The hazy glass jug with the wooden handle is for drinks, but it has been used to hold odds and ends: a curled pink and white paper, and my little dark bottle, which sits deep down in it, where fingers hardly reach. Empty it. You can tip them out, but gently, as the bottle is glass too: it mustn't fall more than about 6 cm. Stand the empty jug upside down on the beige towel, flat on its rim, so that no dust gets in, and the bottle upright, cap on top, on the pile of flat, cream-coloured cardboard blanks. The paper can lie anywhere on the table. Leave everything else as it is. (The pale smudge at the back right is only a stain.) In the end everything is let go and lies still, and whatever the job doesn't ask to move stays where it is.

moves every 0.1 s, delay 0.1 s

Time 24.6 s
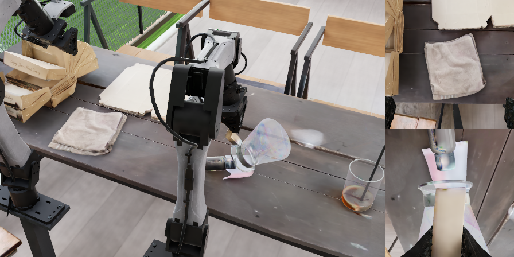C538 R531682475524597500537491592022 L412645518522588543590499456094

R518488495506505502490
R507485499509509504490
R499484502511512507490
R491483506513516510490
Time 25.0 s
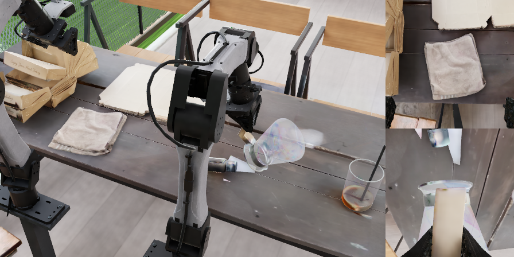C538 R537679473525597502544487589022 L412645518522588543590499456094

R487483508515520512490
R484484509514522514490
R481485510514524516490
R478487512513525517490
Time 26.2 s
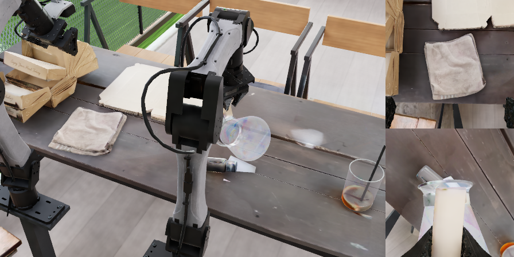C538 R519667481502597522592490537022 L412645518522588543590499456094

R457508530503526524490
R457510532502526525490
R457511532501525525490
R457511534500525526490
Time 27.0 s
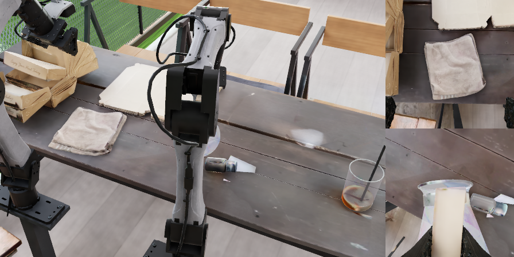C538 R500669491483595525598520492022 L412645518522588543590499456094

R454511535496524527490
R454512534494524527490
R453513533493523527490
R452513534492522528490
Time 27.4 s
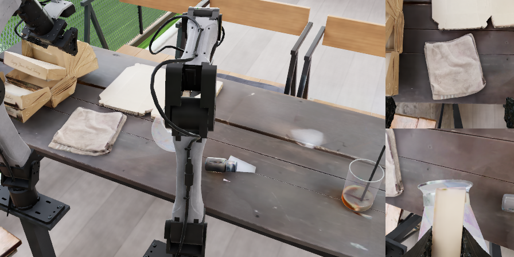C538 R490671497473593525589534469022 L412645518522588543590499456094

R451513533492522528490
R451513533490522528490
R450513532490521528490
R450513531488521528490
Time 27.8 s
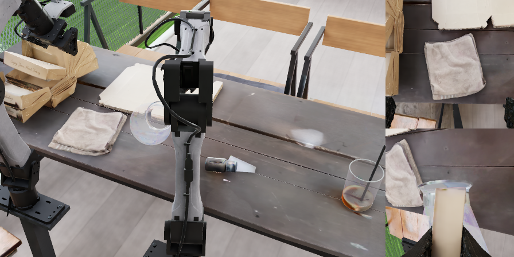C538 R481674503464590524574543448022 L412645518522588543590499456094

R450513530487520528490
R450513530486520528490
R449512529486519528490
R449513528484519527490
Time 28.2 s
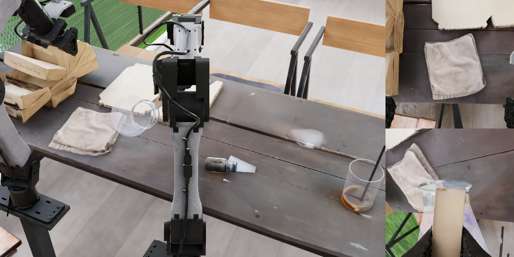C538 R472677510455587522554546430022 L412645518522588543590499456094

R448513527483518527490
R448513527482517527490
R449514525481517528490
R449515523480516528490
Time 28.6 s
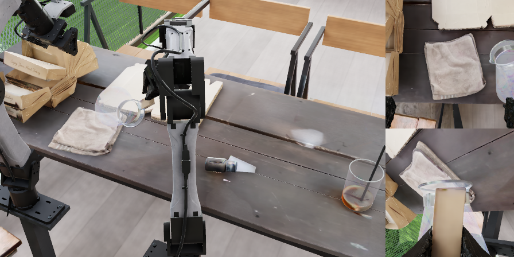C538 R463681516447583519533541415022 L412645518522588543590499456094

R449515522479516527490
R450515521479514526490
R452515519479514526490
R456515515479513526490
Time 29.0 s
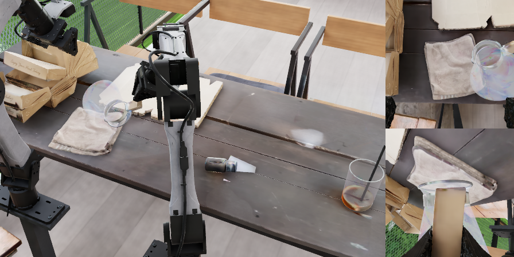C538 R454686522439578515513529405022 L412645518522588543590499456094

R460515513478512525490
R464514512478510525490
R466514511479509524490
R468515506479508523490
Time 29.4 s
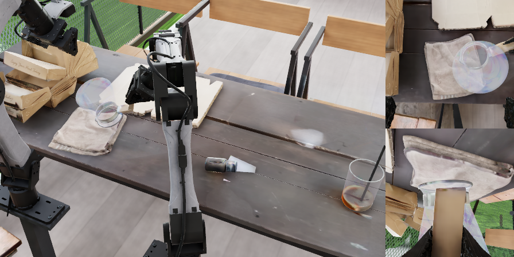C538 R450692526432573511497512401022 L412645518522588543590499456094

R469516504480507522490
R471517503483505521490
R473519503487503520490
R475519502490501518490
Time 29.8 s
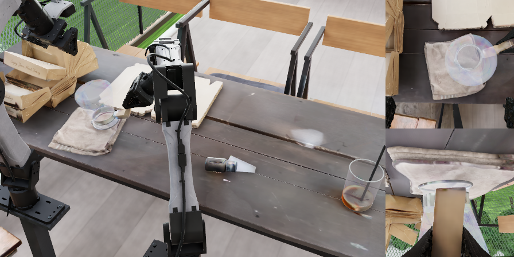C538 R448697528428569508487499401022 L412645518522588543590499456094

R476521499492499517490
R478524496492498515490
R479522495492498515490
R479521495493498514490
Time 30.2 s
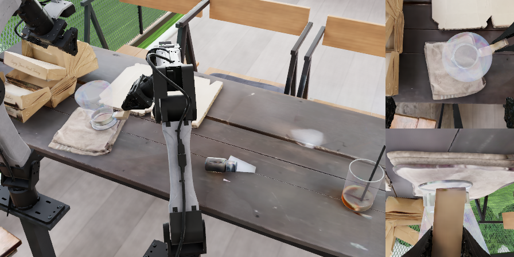C538 R447700529427568509485497401022 L412645518522588543590499456094

R479519495494497514490
R479519494494497514490
R479520494494497514490
R480523493493497514490
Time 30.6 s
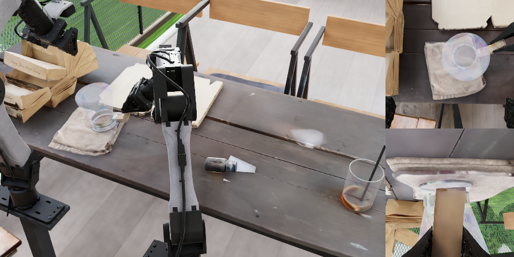C538 R447701529426567510485498401022 L412645518522588543590499456094

R481522493493497513490
R481520492493497512490
R482519492492497512490
R482519492492497512490
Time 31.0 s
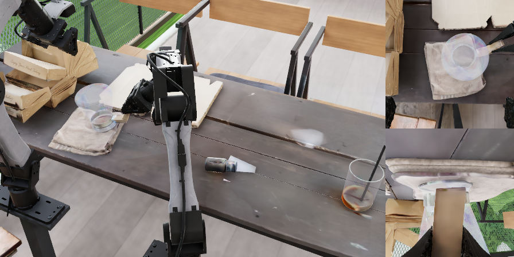C538 R447702530425566510485498401022 L412645518522588543590499456094

R482519492492497511490
R482518492492497511490
R484516492493498510490
R487513491494498507490
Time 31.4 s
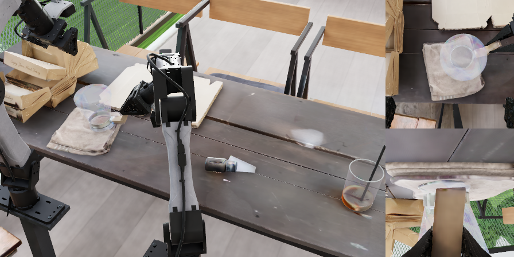C538 R444704530421561508487496401022 L412645518522588543590499456094

R491509492495498504490
R495507494496499502490
R498505495497500500490
R501504497
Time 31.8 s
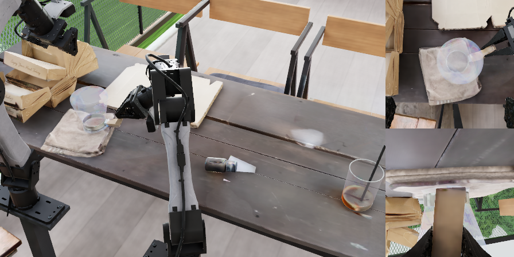C538 R442706529418557505488493401022 L412645518522588543590499456094

R502503497
R502503498
R502503498
R502503498
R502502498
R502502498
R502502498
R502502498
R502502498
R502501498
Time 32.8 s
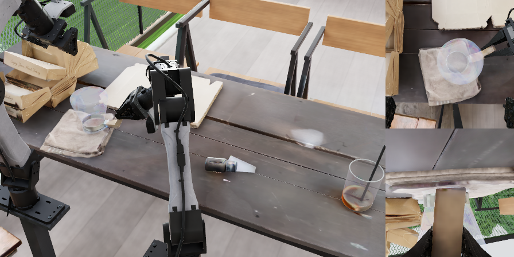C538 R442706528418557505488492401022 L412645518522588543590499456094

R501500499
hold
hold
hold
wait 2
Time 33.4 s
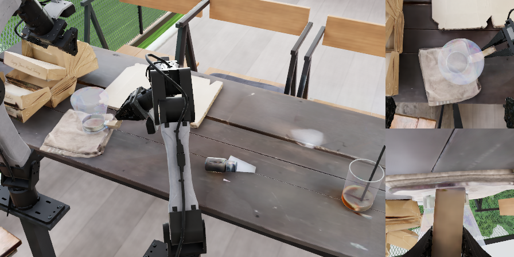C538 R442707528418557505488491401022 L412645518522588543590499456094

hold
R501498500
R500489500
R500481500
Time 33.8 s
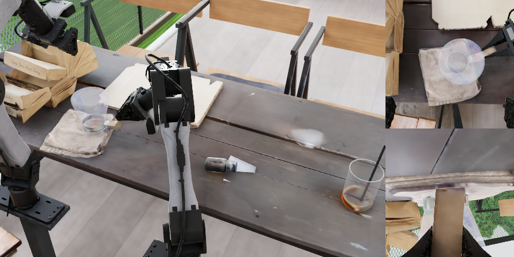C538 R442707528418558504488491401022 L412645518522588543590499456094

R498475500
R495470500
R489472499502499502490
R483472498503499503490
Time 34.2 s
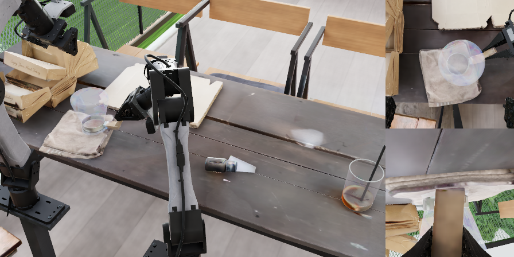C538 R441706526421561502488488402022 L412645518522588543590499456094

R479476498504498504490
R478479498505498505490
R483485501506498506490
R489489505507499506490
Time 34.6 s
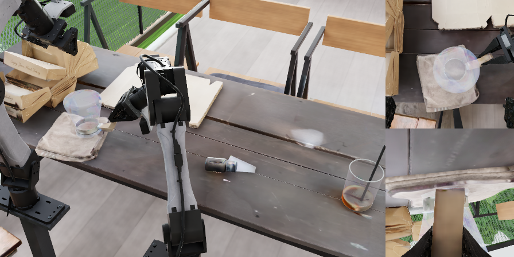C538 R436706523422562499489485402022 L412645518522588543590499456094

R493491509507500506490
R494493510507500506490
R494494510507500506490
R494496510507500506490
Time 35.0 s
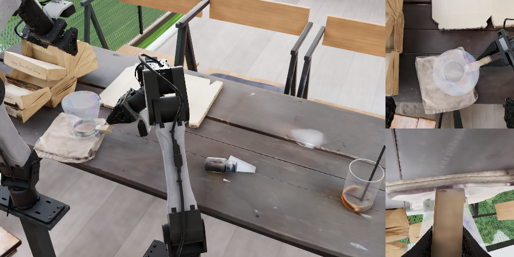C538 R436707523422562500489485402022 L412645518522588543590499456094

R494497510507500506490
R495497511507499506490
R495496511507499505490
R495496511507499505490
